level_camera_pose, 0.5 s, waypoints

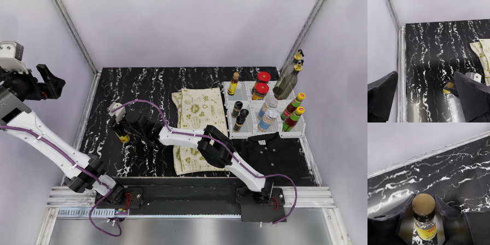R -324 795 469, -90 19 40, 41 0 91, 28. L -425 476 440, 9 30 95, 100 -1 -9, 86. Camera 951, -1 86 51, 100 1 0
R419699367410519540541500591028 L394619360509530595600499491086

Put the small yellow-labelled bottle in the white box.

R439682377416510554554500584000
